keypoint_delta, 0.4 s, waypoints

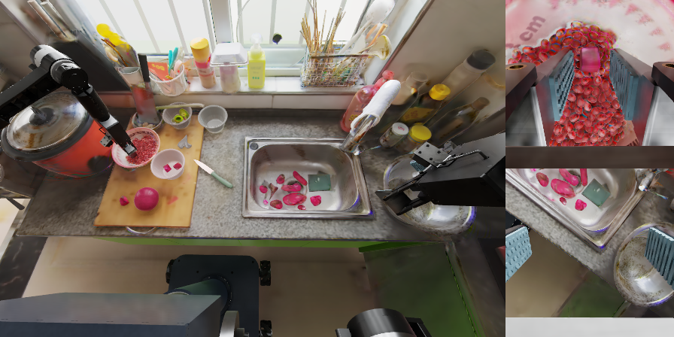R 287 386 156, 3 96 29, 78 -21 59, 84. L -475 680 399, -15 99 0, -76 -12 64, 29. Base. Camera 920, -1 90 43, 100 1 0

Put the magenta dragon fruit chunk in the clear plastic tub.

R500500500 L498514501511502492491499509 B500500500
